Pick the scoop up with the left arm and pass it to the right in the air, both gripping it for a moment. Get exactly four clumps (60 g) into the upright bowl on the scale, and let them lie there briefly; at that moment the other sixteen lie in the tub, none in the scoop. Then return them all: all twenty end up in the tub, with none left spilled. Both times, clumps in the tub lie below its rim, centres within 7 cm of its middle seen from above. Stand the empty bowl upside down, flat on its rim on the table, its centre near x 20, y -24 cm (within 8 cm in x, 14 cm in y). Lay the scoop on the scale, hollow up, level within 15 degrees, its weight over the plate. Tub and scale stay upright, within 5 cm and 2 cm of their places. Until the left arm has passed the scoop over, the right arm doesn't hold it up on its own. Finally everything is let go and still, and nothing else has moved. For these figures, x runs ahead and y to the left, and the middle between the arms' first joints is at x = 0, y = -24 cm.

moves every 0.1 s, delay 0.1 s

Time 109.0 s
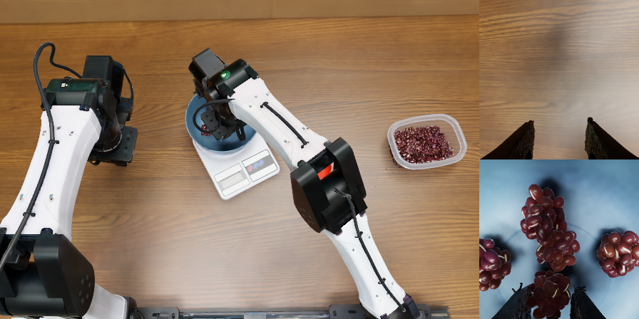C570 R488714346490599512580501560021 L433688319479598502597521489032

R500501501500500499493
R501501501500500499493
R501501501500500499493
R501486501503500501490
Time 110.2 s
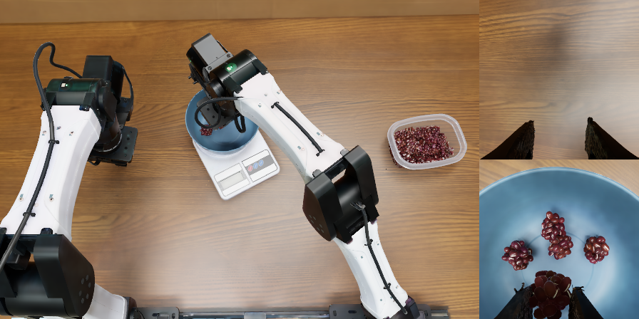C570 R486700348483596522580501560020 L433688319479598502597521489032

R500476500504500503490
R500476500504500503490
R500476500504500503490
R500477500504500503490
R500481500503500502490
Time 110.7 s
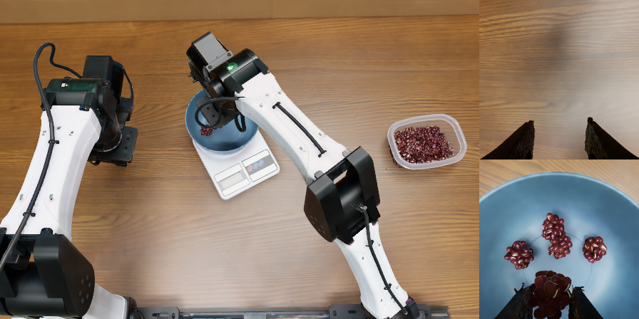C570 R486697348482596523580500560020 L433688319479598502597521489032

R501490500
hold
R500503500
R500502500
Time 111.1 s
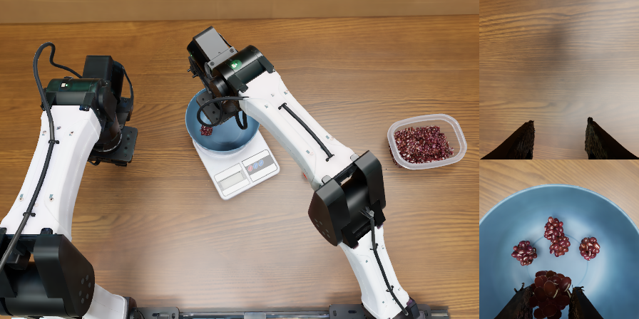C570 R486693348480595526580500560020 L433688319479598502597521489032

R500502500
R499502501
R499502501
R499503501
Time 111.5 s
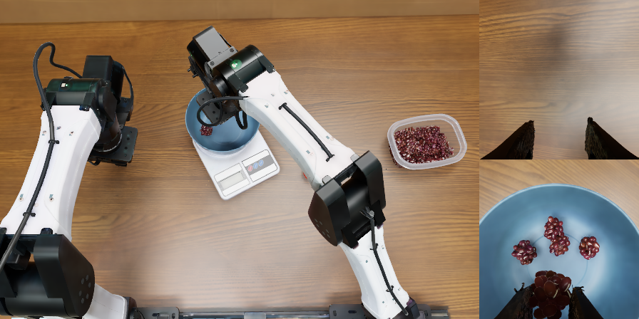C570 R486692348480595526580500560020 L433688319479598502597521489032

R500506500
R500506499
R500506499
R515507499499502499490
R530507498500504499490
R543506496500506499490
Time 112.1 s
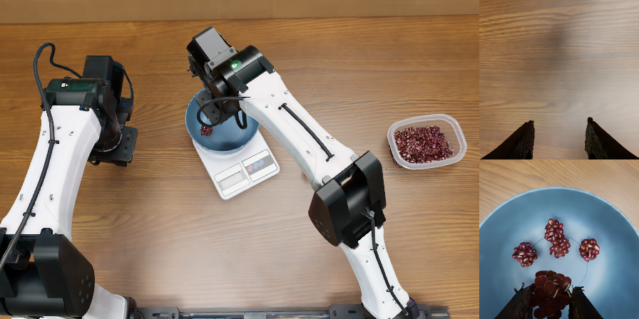C570 R487694347481595525580500560020 L433688319479598502597521489032

R550493499502507500490
R552486501504507501490
R550487500504507500490
R549493497503506499490
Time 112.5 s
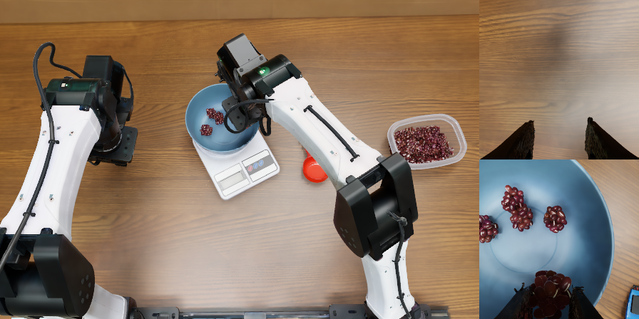C570 R501696346483595527584500554020 L433688319479598502597521489032

R548497497503506499490
R549498497502506499490
R550497497502506499490
R549496497503505499490
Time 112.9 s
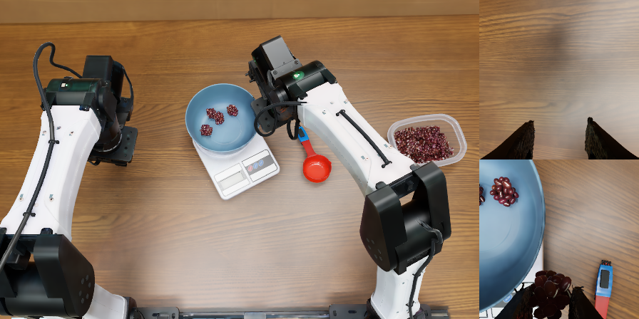C570 R515696346487595529588498547020 L433688319479598502597521489032

R548496496503505499490
R548497495503505499490
R548498495503505499490
R548499495502505499490
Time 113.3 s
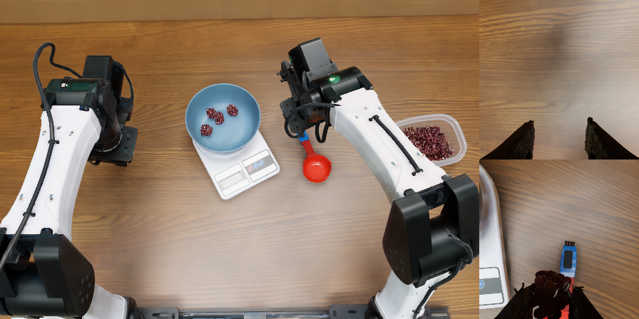C570 R528696345489594532591496541020 L433688319479598502597521489032

R547499494502505499490
R546499494502505499490
R546499494502505500490
R545499494502505500490
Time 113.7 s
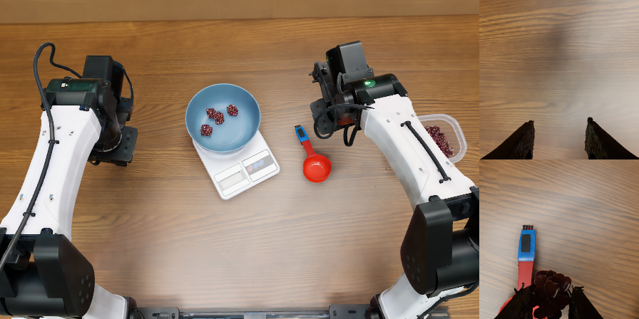C570 R545696345494594534594494533020 L433688319479598502597521489032

R545500493502504500490
R544500492502504500490
R543500493502504500490
R542500493502503501490
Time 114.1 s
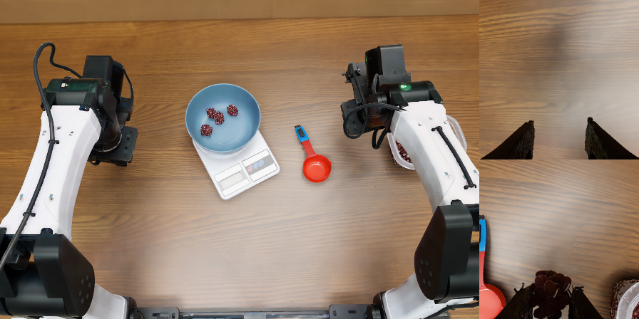C570 R561697344499593536597492525020 L433688319479598502597521489032

R541501493502503501490
R540501492502503501490
R539501492502503501490
R539500492503503501490
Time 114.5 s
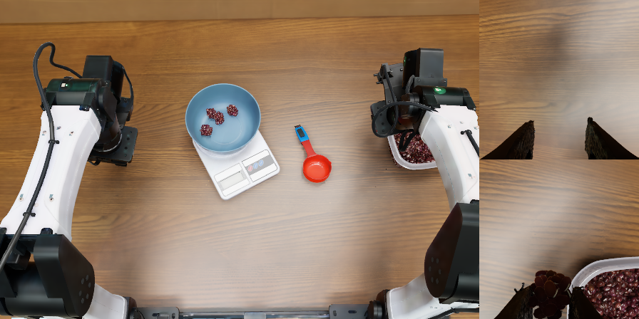C570 R576697343503593537598490518020 L433688319479598502597521489032

R540501492503503501490
R540501492502503501490
R539501492502503502490
R538505493501503502490
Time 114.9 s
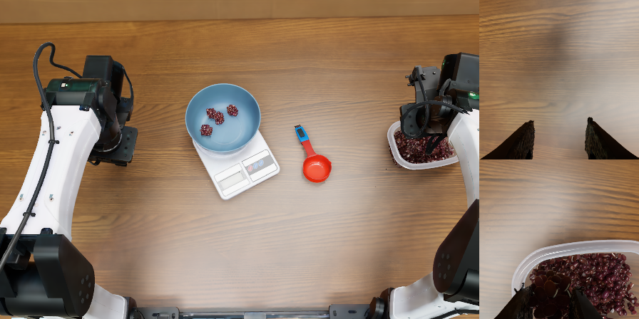C570 R588698342506592538599489511020 L433688319479598502597521489032

R537509495501503502490
R525523496497501504490
R513537496493500505490
R503544497490499507490
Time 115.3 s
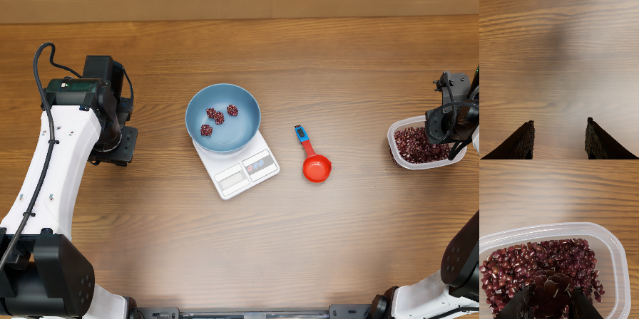C570 R602701339508593536599489505020 L433688319479598502597521489032

R499545497490499507490
R500530498494499506490
R500514500498499504490
R501502502501499503490
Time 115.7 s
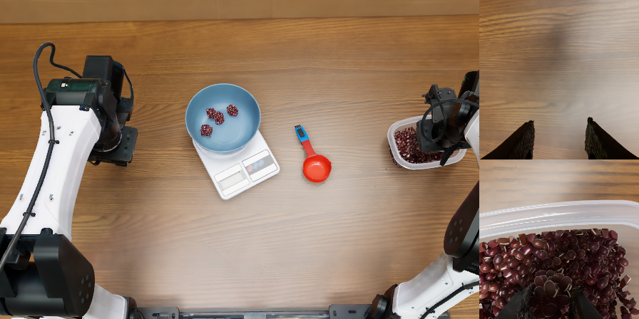C570 R601713337504597525600495506020 L433688319479598502597521489032

R501500503502499502490
R501501502502500502514
R501501502501500503511
R501501501501500502507
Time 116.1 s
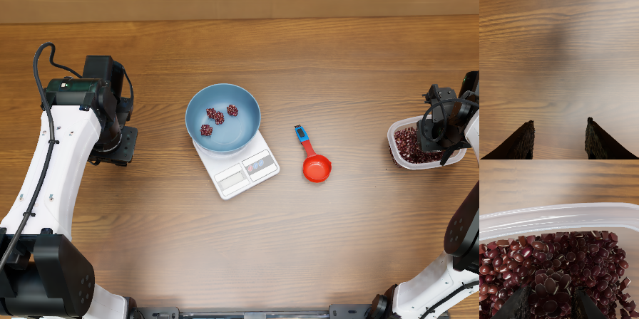C570 R601714338503597526600495507022 L433688319479598502597521489032

hold
R499502500
R499502500
R501491501503500499500
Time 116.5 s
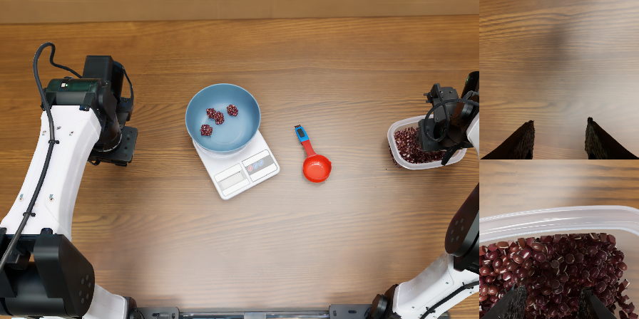C570 R602713338502596527600496507030 L433688319479598502597521489032

R501480502505500498500
R502469503508500497500
R502458504511500496500
R502451504513500495500
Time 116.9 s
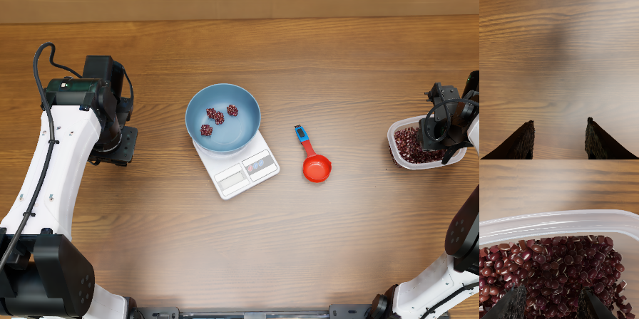C570 R602712339502596528600496507030 L433688319479598502597521489032

R502451504513500494500
R501465502509500496500
R500478500505500497500
R500487499503500498500
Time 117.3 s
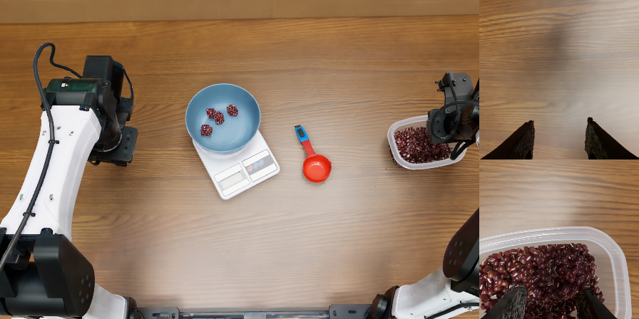C570 R602701340506592539599491506030 L433688319479598502597521489032

R500488499503500498500
R500488499503500498500
R500488499503500498500
R500489499
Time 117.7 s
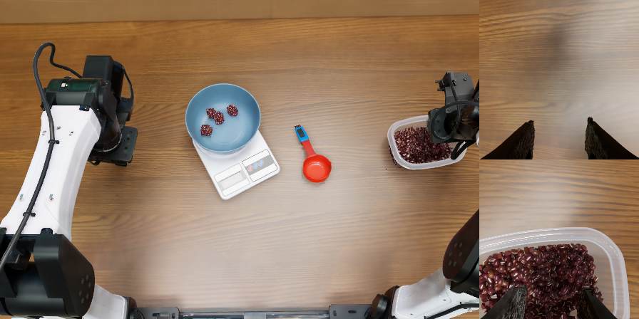C570 R602700340506592539599491506030 L433688319479598502597521489032

R500493499
R500499498
R500502498
R500503498
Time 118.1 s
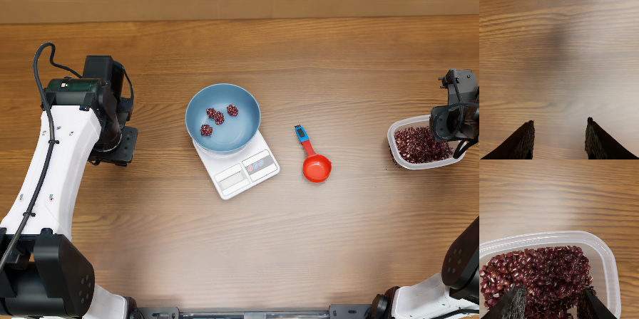C570 R603697341507590542599489506030 L433688319479598502597521489032

R500503498
R500503498
R499503498
R500502499
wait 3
R487499494501499501506 L514501502500507500500
R474497489502497503506 L527501503500514499500
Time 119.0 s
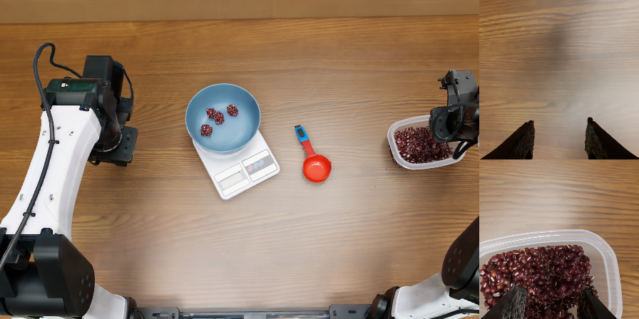C570 R602697340507591542599490506031 L434688319479598502597521489032

R465496485504496504512 L538502505499520500500
R460494487506496504510 L541503505499522500500
R457499487505496505512 L541503506500522499500
R456504486504496507508 L540504507500522499500
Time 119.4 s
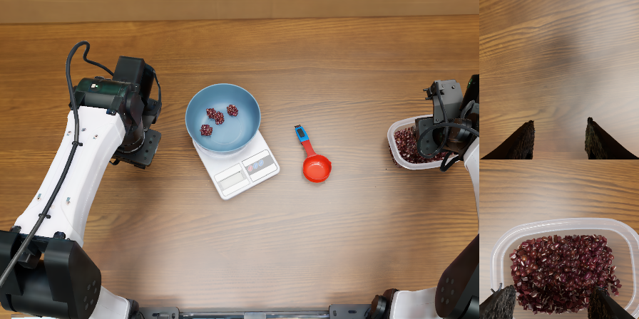C570 R593696335505589546599489511046 L445688320480598506593521471032

R457507486504496507509 L540505507499522499500
R458508485504497507506 L541505507499522500500
R458508486504497507508 L542504509500522500500
R458509485503497508506 L543501511501522499500
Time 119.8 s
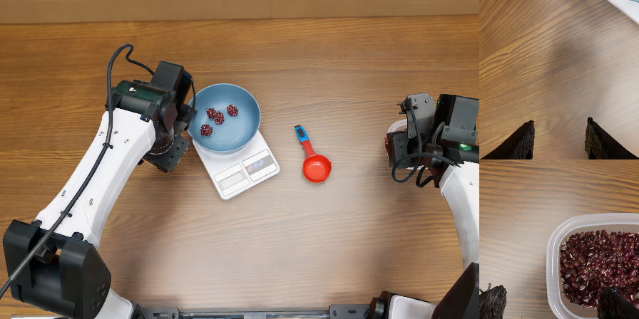C570 R580698330500586551598491516058 L458690320481598509584521450032

R458511485503497508508 L543501511500522499500
R458512484503497508506 L543501511500523499500
R459512484503497507507 L543502510500523499500
R460513484502497507500 L544502510500523498500
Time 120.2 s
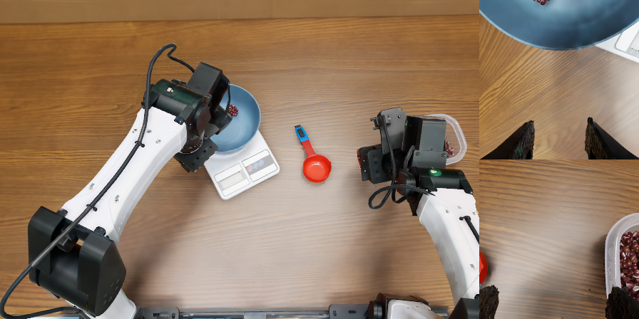C570 R567701325493583556597494522068 L471691322484598513570521432032

R462514484502498506506 L544502510500523498500
R463514484502499506505 L545502509500523498500
R477511489500501504500 L532501507500517499500
R482511490500502503507 L529501506500515499500
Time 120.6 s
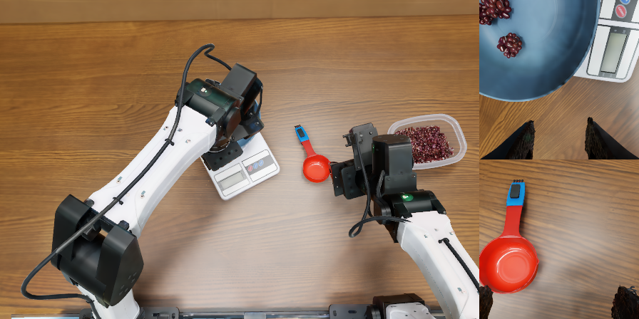C570 R553705320484579559596498528074 L484691324487598516553520418032

R483511492500502503507 L527501507500514499500
R481512490500501503500 L529502507500515498500
R488509493 L523502504499512499500
R492510495499502502508 L514501503500507499500
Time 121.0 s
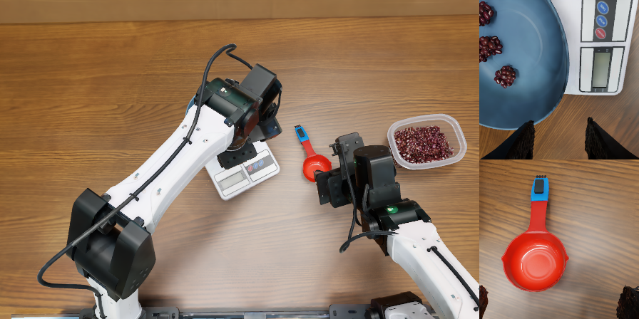C570 R547707318482578560595499530081 L491692325489598518543521412032

R494511497500502501508 L509500503500504498500
R494513497 L506500503
R495514496 L506500503
R496515496497501500500 L506501503
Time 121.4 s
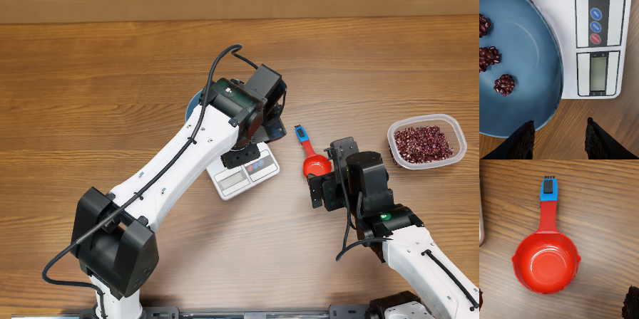C570 R545709317480576562595500530088 L493692325490598518539520410032

R496516496497501500500 L505501502
R496517495497501500500 L504501501
R497516495496501500500 L502501501
R499513496496501500500
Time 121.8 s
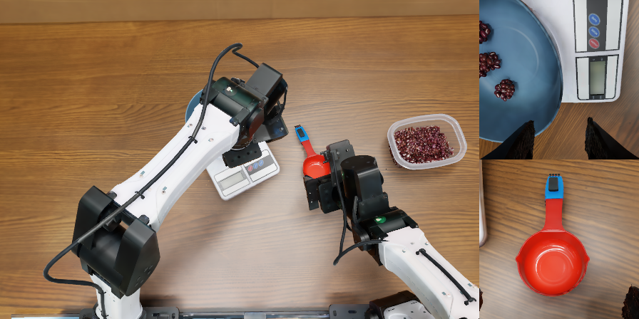C570 R543711317480575563595500531088 L494692326492598518538519410032

R500510497497501500500
R499509498497501500500
R500509497497501500500
R499508498497501500500
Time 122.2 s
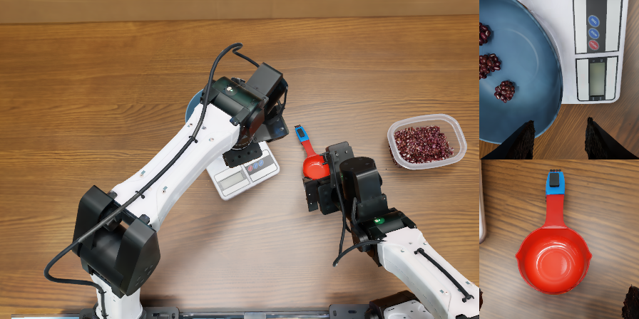C570 R543712316480575562595500530088 L494692326492598518538519409032

R500506498
R500503499
hold
hold
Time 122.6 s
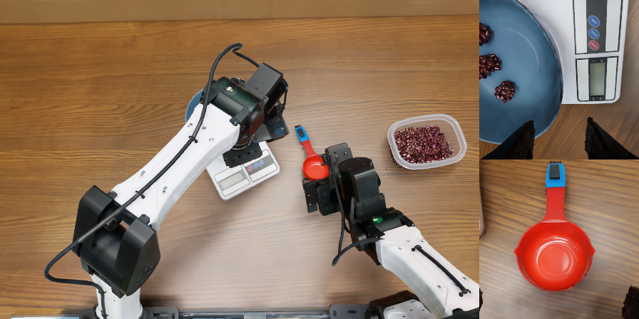C570 R543714316480577561595501530088 L494692326492598518538519409032

hold
R497507508 L505509503
R494513516 L509519506500499502500
R493517518 L508526505
